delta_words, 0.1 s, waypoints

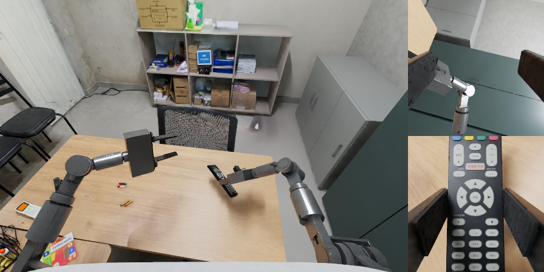R 105 803 546, -64 72 26, 73 48 48, 48. L -120 547 541, 87 15 47, 3 -96 26, 76. Base. Camera 901, 0 68 74, 100 0 0

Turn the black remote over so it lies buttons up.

R right 65 down 46 away 14 tipaway 13 ccw 7 tipright 18 close 45 L right 0 tipleft 1 open 1 B500500500
